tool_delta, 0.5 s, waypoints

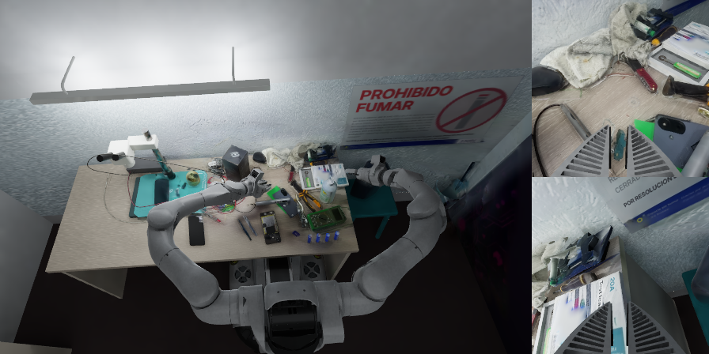R 391 1310 846, -41 71 57, 85 52 -3, 19. L -25 1326 790, 44 72 53, 77 0 -64, 20. Camera 1367, -2 85 53, 100 2 0

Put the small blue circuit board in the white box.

R500500500500500500499 L481501514499500501501
